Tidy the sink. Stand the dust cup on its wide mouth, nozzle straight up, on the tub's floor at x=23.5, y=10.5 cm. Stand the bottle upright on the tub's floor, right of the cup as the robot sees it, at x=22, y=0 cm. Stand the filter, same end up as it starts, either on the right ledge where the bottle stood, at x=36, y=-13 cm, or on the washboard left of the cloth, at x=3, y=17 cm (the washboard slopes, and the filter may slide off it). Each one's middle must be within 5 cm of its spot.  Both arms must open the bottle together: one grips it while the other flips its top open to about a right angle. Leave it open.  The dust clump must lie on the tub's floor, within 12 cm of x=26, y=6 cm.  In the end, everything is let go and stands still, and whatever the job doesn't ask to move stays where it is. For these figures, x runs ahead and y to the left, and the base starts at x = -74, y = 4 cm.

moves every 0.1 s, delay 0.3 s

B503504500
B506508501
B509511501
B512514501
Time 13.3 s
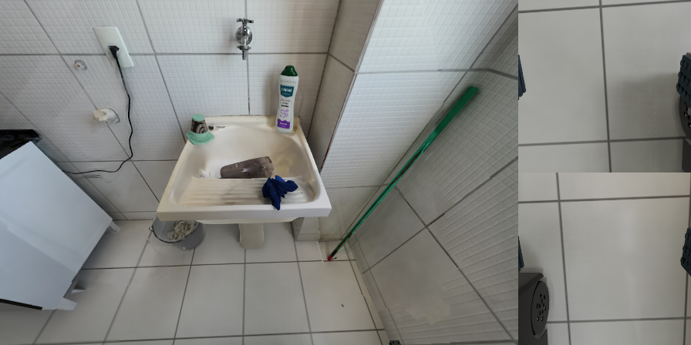C544 R605717247499597524600501499076e615619168 L391728229498597525600502497076e386614156 E500544

B513515502
B513515502
B513516502
B513516502
B513516502
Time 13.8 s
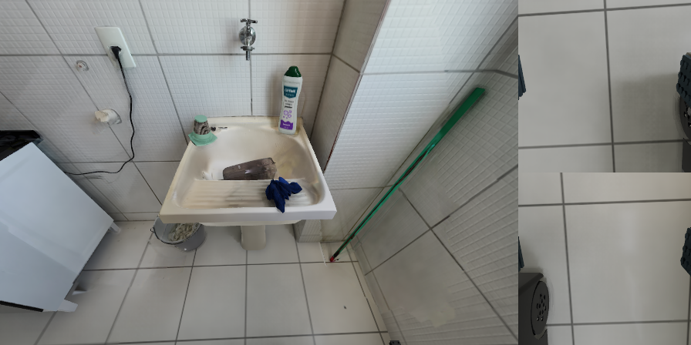C544 R606714255499597524600501500076e616617176 L392725236498597525600502497076e388611163 E500544

B513515502
B513515502
B513515502
B513515502
B513516502
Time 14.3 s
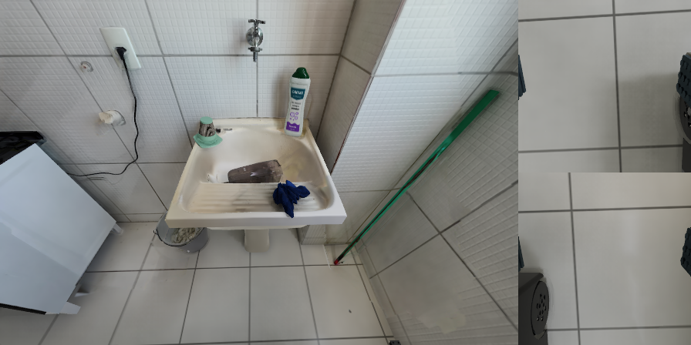C544 R601715252499597524600501500076e612617173 L387725233498597525600502497076e383612159 E500544

B513516502
B513516503
B513515502
B513515502
B513515502
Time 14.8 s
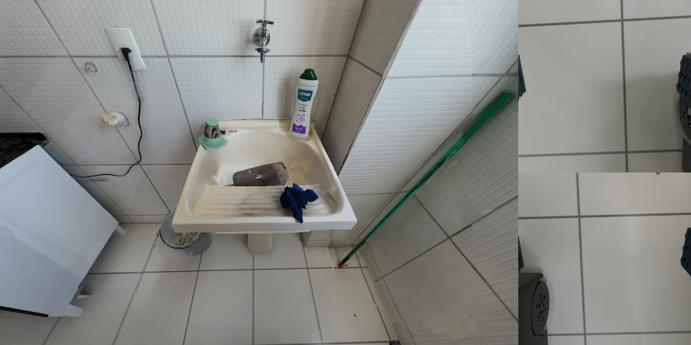C545 R598719247499597524600501499076e608621168 L384730230499597525600502496076e379616157 E500544

B513515502
B513516502
B513516503
B513516503
B513515502
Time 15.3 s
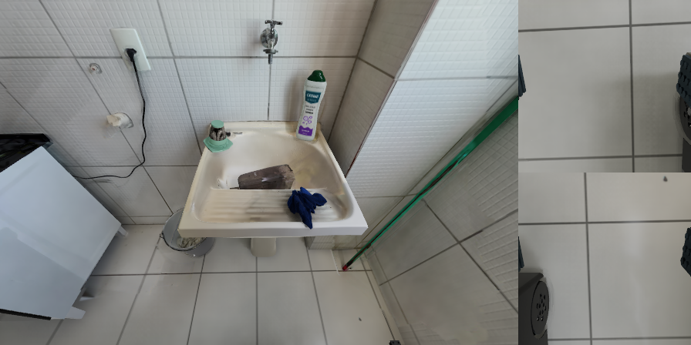C544 R603716253499597524600501500076e614619174 L389727233498597525600502498076e386613159 E500544

B513515502
B513515502
B513515502
B513515502
B513515502
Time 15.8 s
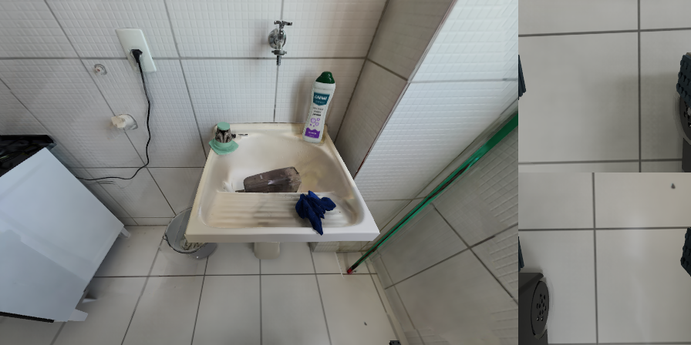C544 R602718248499597524600501498076e611620169 L387728232499597525600502496076e383615159 E500544

B513516502
B513516502
B513516502
B510512502
B507508501
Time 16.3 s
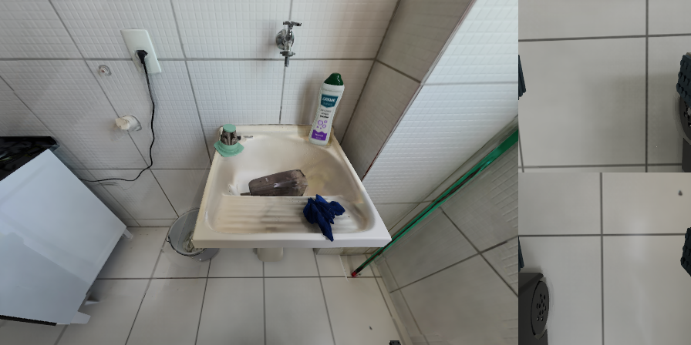C545 R601715247499597524600501500076e612618168 L387726227498597525600502498076e384612153 E500544

B504504501
hold
hold
hold
R502499501e502500500
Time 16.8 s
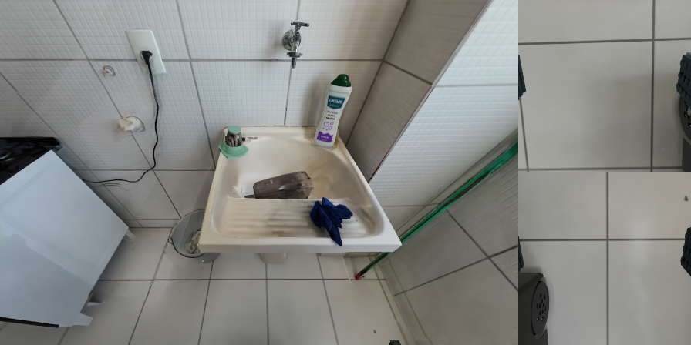C545 R607719251499597524600501500076e618621172 L393729232498597525600502497076e389616159 E500544

R507498505502502501500e509498499
R514495510505504503500e518495497
R521490513507506504500e527492495
R527485516508507505500e535488495
R530480519510507507500e541484495
R530474522511508509500e545479496
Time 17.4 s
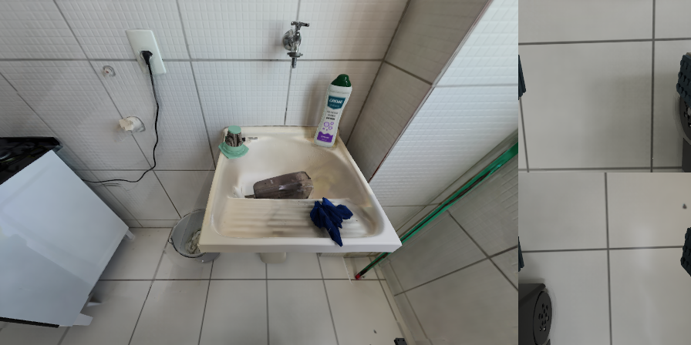C545 R612717254497596529600505495076e624619171 L393729232498597525600502497076e389616159 E500544

R530466523511509511500e549473498
R528457524511509512500e551467500
R524450524510508514500e551461502
R519444524509506516500e550454506
R513440522508506518500e546449509
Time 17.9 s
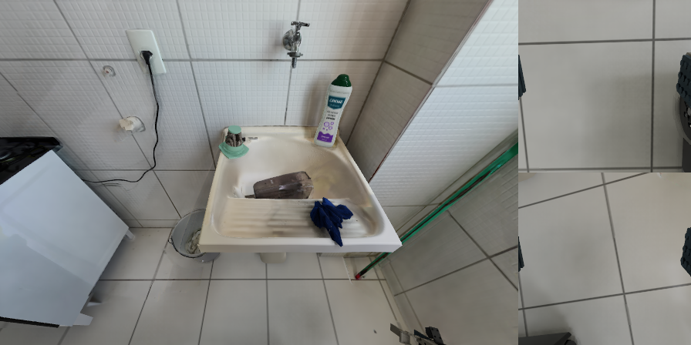C545 R627701267487586549595525482076e647607169 L393729232498597525600502497076e389616159 E500544

R508436519507506518500e542444512
R501433517505505519500e537441516
R496435514502503520500e531441520
R491435513501503521500e524440523
R487439511499503520500e518442525
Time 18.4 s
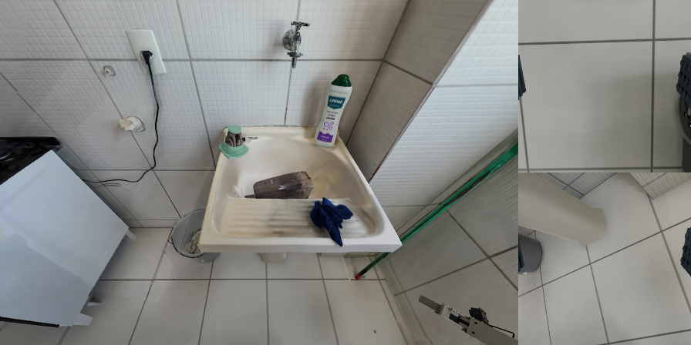C545 R633668280467568566577560477076e672581174 L393729232498597525600502497076e389616159 E500544

R485442510498503518500e511444526
R485447509497503517500e506448526
R485454508497503516500e501454525
R487461506497502514500e498460523
R488467506496502511500e496467520
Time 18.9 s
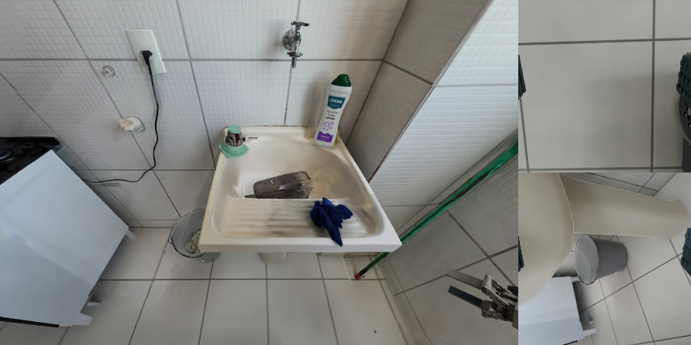C545 R626633287448551569546584472076e683550186 L393729232498597525600502497076e389616159 E500544

R490474505497502509500e496472518
R492483503497501507500e496481514
R496492501498501503500e497490507
R499497500e499497502
hold
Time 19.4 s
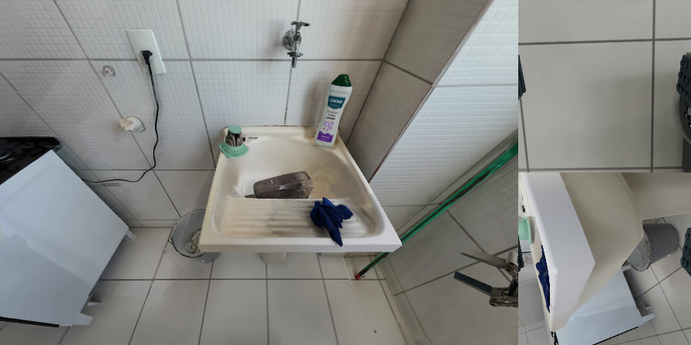C545 R620614290440542569523591465076e682531197 L393729232498597525600502497076e389616159 E500544

hold
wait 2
R500499501500498499500e500498501
R499497504500495494500e497490506
R498495508500492487500e493478513
R497491512501487481500e489469520
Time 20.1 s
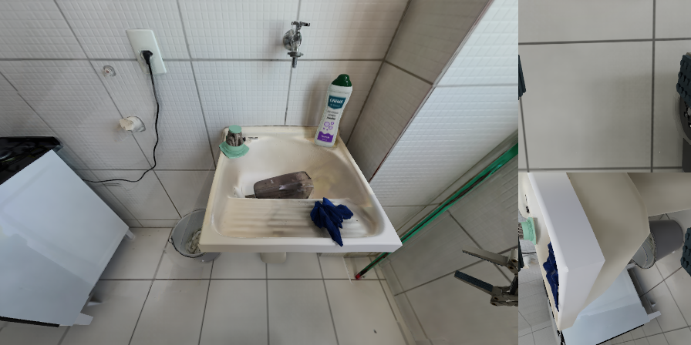C545 R619612290440542568522591464076e681528199 L393729232498597525600502497076e389616159 E500544

R495489518501484475500e483462527
R492485525503483471500e477459532
R487480532506482469500e470459536
R479475540509481467500e463460540
R465469546513481468500e457464542
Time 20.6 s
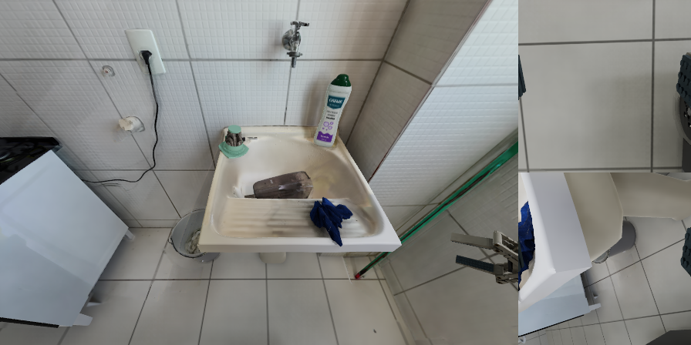C545 R617608297444561556558577474076e675514209 L393729232498597525600502497076e389616159 E500544

R446462549516481471500e452469542
R426457545519479476500e450475539
R409454537521479482500e449482535
R392450531524478486500e444485535
R390455512521480494500e451492528
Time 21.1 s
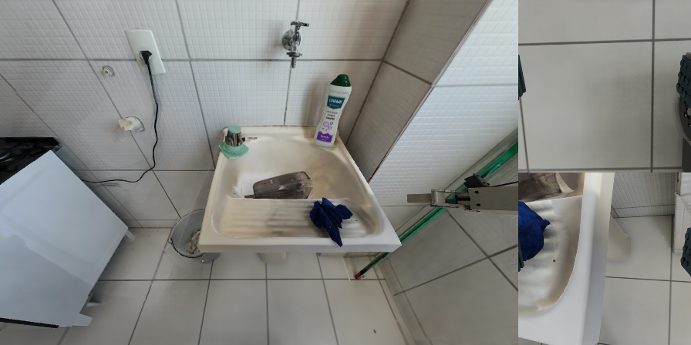C545 R603594318467576556593534510076e655495228 L393729232498597525600502497076e389616159 E500544

R397460499518482499500e458496522
R412467490513485502500e466499517
R434476487509489502500e475500512
R460485491506493502500e485501507
R485494497503497501500e495501503
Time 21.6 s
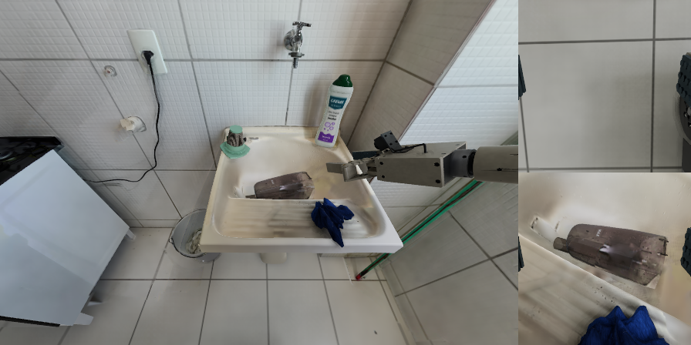C544 R542564327455556569585503553076e626484243 L390725230498597525600502497076e386612157 E500544

R496498500
R497498500
R498498500
R498498500
R498498500
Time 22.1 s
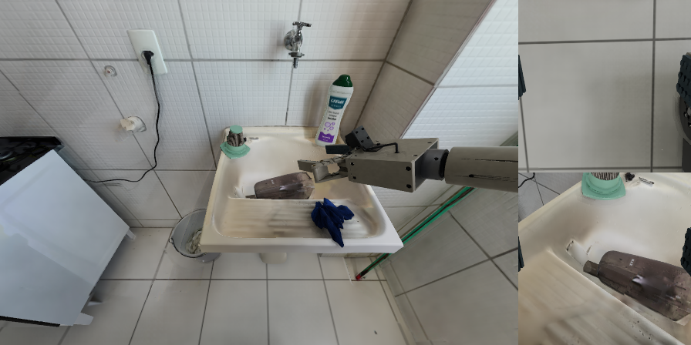C544 R528559324449551569580499560076e619484246 L390725230498597525600502497076e386612157 E500544

R499498500
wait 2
L494498503501500501500e496499500
L478493514505502502500e487498500
L459486528509504504500e474495501
L444475541513505506500e463492504
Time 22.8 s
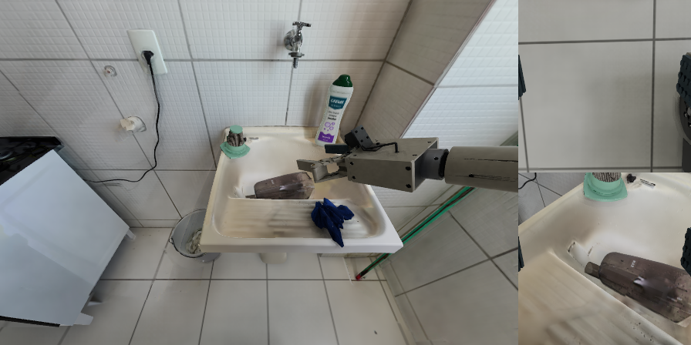C544 R528559324448550569580500560076e619484246 L390725230498597526600503497076e385611157 E500544

L436461555517508506500e455488506
L435447566519511507500e450484510
L441431576521513508500e447480515
L454417581523516508500e447475519
L471407581524519507500e449472522
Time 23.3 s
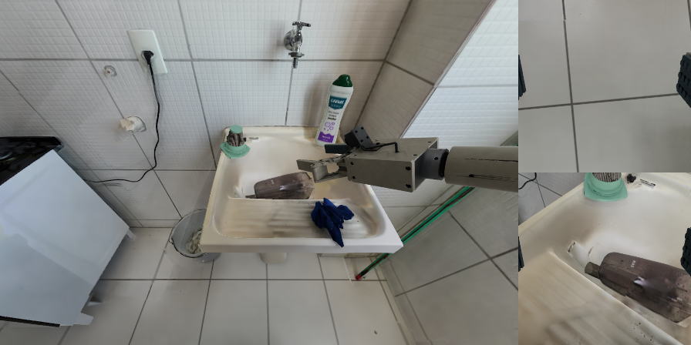C544 R528559324448550569580500560076e619484246 L363710253494587549598513488076e368606159 E500544

L490402576523520506500e454471525
L507403567521521506500e460471526
L518413553518520504500e468473525
L524427538514517503500e476477522
L523445526511513502500e483482517
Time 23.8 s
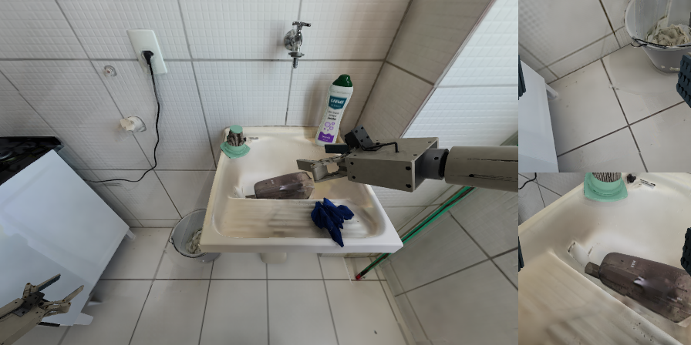C544 R528559324448550569580500560076e619484246 L347661296508557582588535467076e341593170 E500544

L515470513506508501500e491490510
L506489504502503500500e496496504
hold
hold
hold
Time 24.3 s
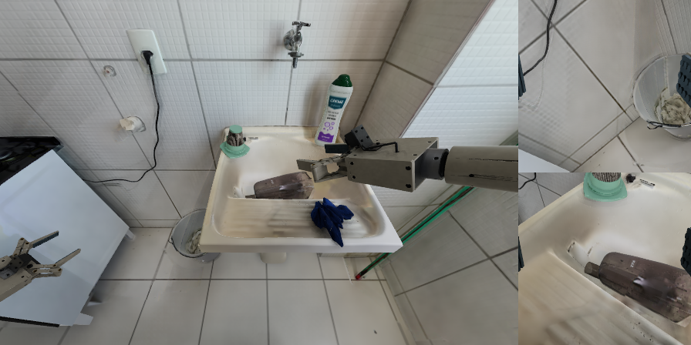C544 R528559324448550569580500560076e619484246 L357632312527540588577546456076e331583179 E500544

hold
L498499501e499498501
L493497502499499501500e496494502
L488493503498497501500e493488503
L485488505497497501500e490482506
L484484508496497501500e487476510
L487479512497496500500e487474514
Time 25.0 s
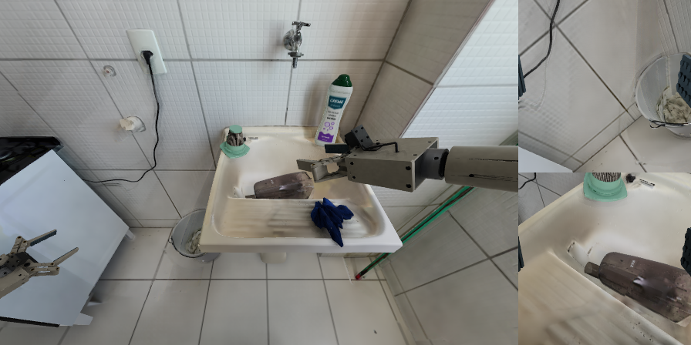C544 R528559324448550569580500560076e619484246 L354630312526540588577546456076e329581180 E500544

L494474517498497499500e488473518
L503471522498498497500e488469525
L516469525498498495500e490469531
L532468528498499493500e493471537
L549469529498501490500e496477542
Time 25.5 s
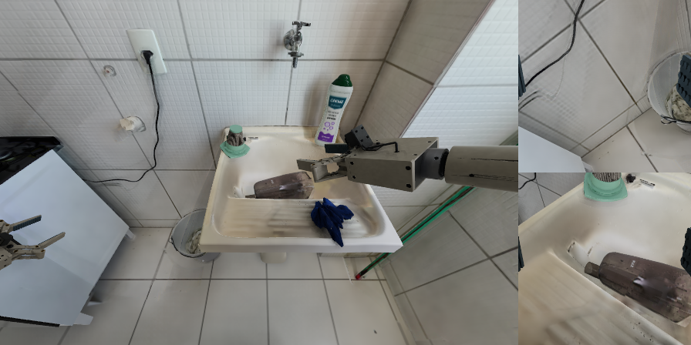C544 R528559324448550569580500560076e619484246 L348618319520545587581543459076e323568188 E500544

L566472527497503486500e501484546
L581476521496504482500e505491548
L592476515496505478500e510498549
L600479506493506475500e514507548
L604480496490506472500e519514547
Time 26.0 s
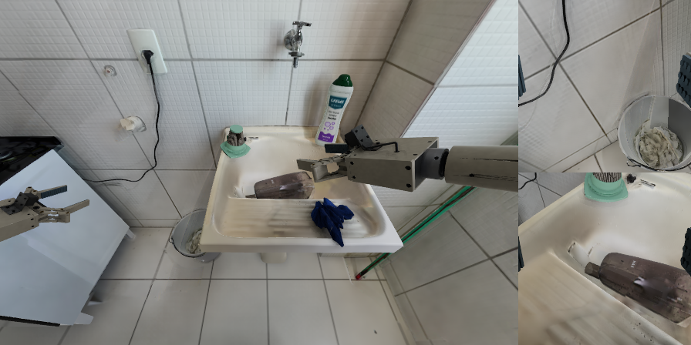C544 R528559324448550569580500560076e619484246 L373601334529543585588523458076e321556209 E500544

L605478487488505469500e522521544
L598477480486505468500e526526539
L589475474484505468500e527530532
L577473471481504468500e529533526
L566472470480504468500e529535519
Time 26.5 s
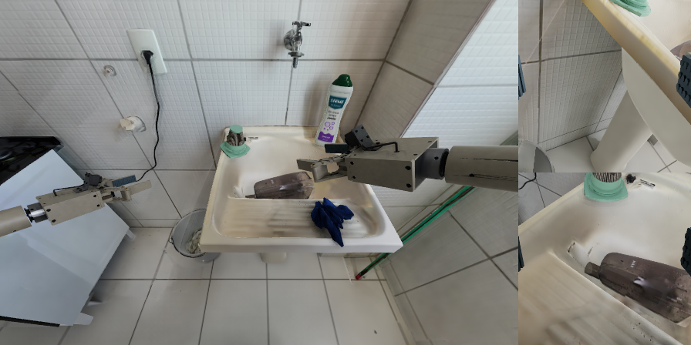C544 R528559324448550569580500560076e619484246 L422589335554535576584474452076e329560232 E500544

L554472473480503470500e529534514
L542473476480503473500e528532509
L532475479482503476500e526529505
L523479483484502479500e522525502
L516484488486501484500e518520500
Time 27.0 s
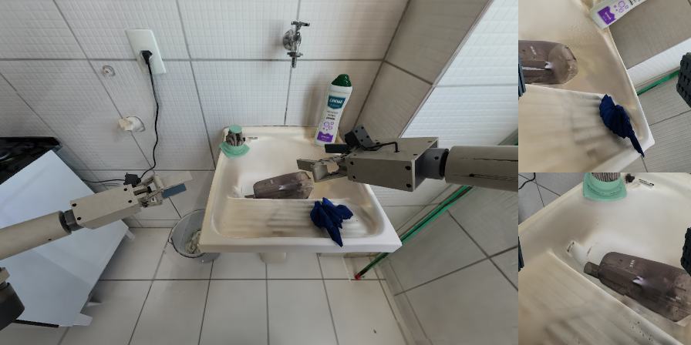C545 R531563326448550569580500560076e622489247 L467577321578517561542414470076e349583248 E500544

L510488492490501488500e514515500
L505492495495501493500e508508499
L502498499e503502500
hold
hold
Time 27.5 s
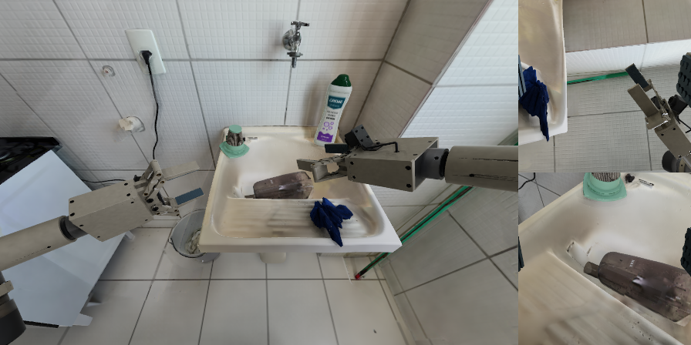C545 R531563326448550569580500560076e622489248 L477567314583506556512401492076e359594248 E500544

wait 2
B505500497
B510499495
B515499493
B518498492
B519498491
B520498490
B520498490
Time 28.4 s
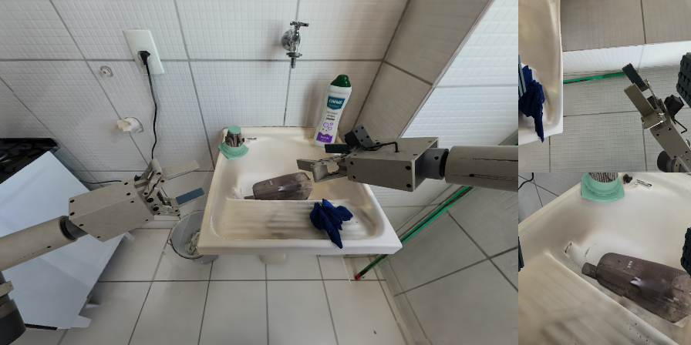C545 R531563326448550569580500560076e622489248 L478567314583505555510401494076e360595248 E500544

B520497490
B520497490
B520497490
B520497490
B520497490
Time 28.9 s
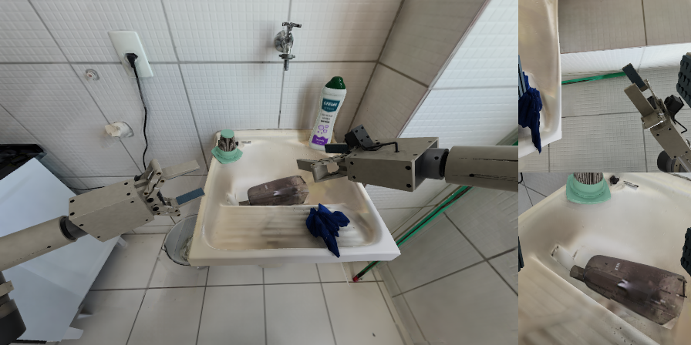C544 R526560324448550569580500560076e618486245 L473564312583505555510401494076e355592246 E500544

B519497490
B519497490
B519497490
B520497491
B520497491
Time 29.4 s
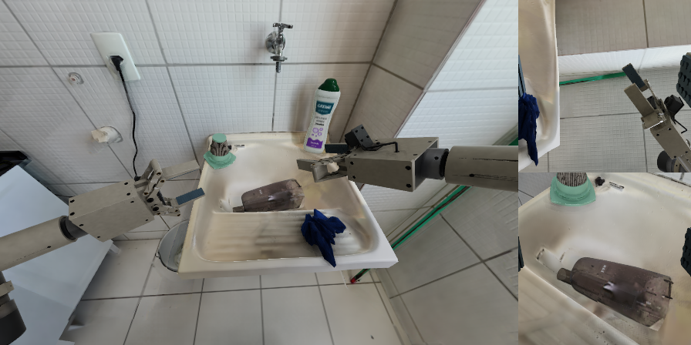C545 R526561324449550570581500559076e617487245 L473565312584505555510401494076e354593248 E500544

B520497491
B520497491
B520497490
B520498490
B520498490
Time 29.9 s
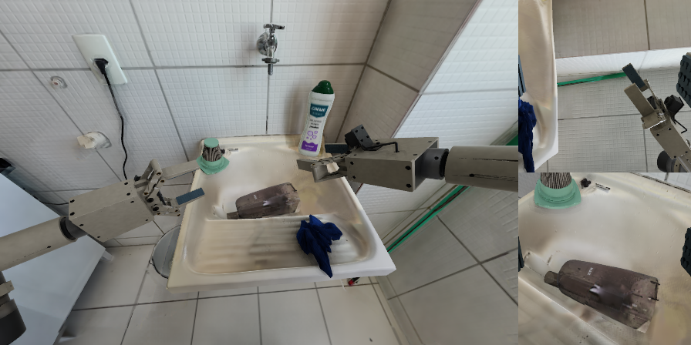C545 R527558324448550569580500560076e618484247 L473562312583505556510401494076e356590247 E500544

B520498490
B520497490
B520497490
B520497490
B520497490
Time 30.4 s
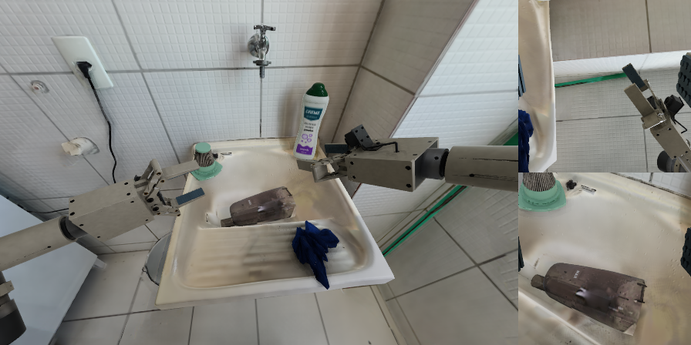C545 R524560324448550569580500560076e616486246 L470565311583505556510401494076e353593245 E500544

B519497490
B519497491
B519497491
B520497490
B520497490
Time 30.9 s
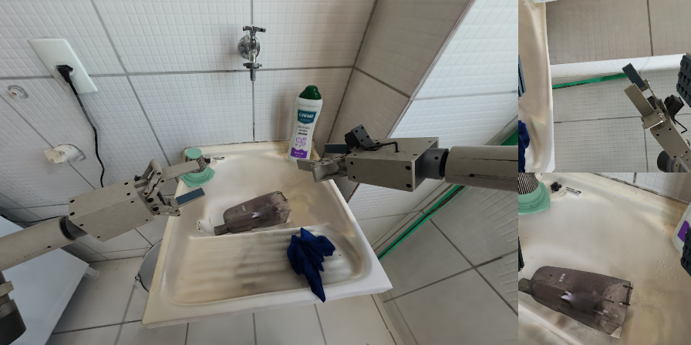C544 R532561325449550570580500559076e623487246 L478565313583505555510401494076e360593249 E500544

B520497490
B520497490
B520498491
B520498491
B520498490
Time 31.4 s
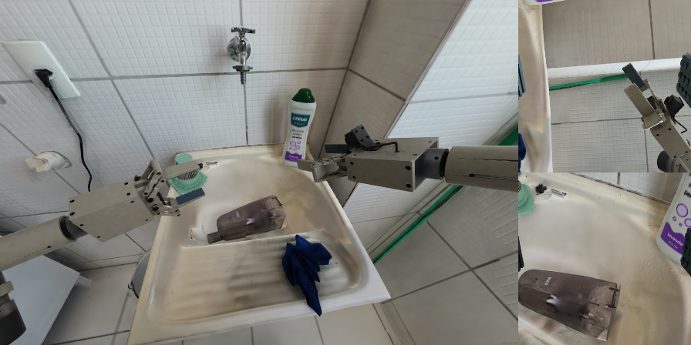C545 R526563324449550570580500560076e617489245 L473567312583505555510401494076e354595247 E500544

B520497490
B520497490
B520497490
B520497490
B520497491
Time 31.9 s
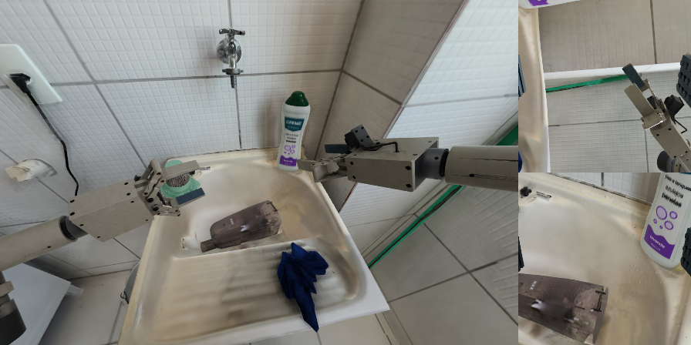C545 R531558325449550570581500559076e622484246 L478562313584505555510401494076e359590249 E500544

B520497490
B520497490
B520498490
B515498493
B510499496
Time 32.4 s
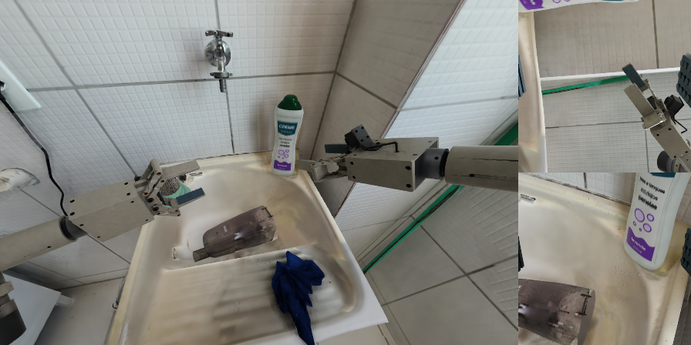C544 R527561326448550569580500560076e619486249 L473565314583505556510401494076e356593248 E500544

B505499498
hold
hold
hold
hold
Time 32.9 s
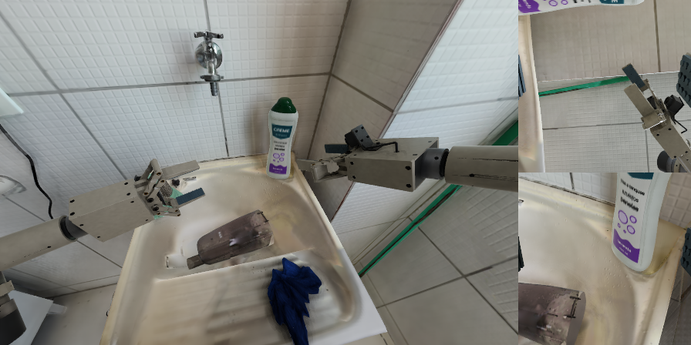C543 R527560325449550570580500560076e618487247 L474564313583505555510401494076e355593248 E500544

R497498503500499501500e501502502
R492494510501497503500e503507508
R488490519503496504500e506513515
R488489527503495504500e507518520
R492493531503495504500e508521521
R500497535503497503500e508523521
R507503533502499501500e508522518
